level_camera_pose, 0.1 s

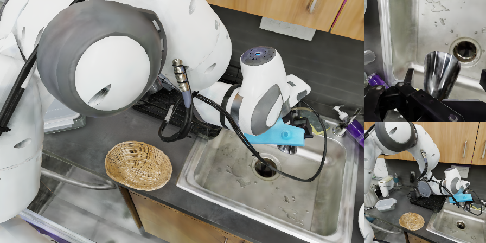R 294 700 425, 41 91 -5, -86 41 32, 89. Camera 1016, 0 82 58, 100 0 0
R573675356541591495414541532089

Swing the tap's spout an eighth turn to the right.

R577679358542591497415541533089
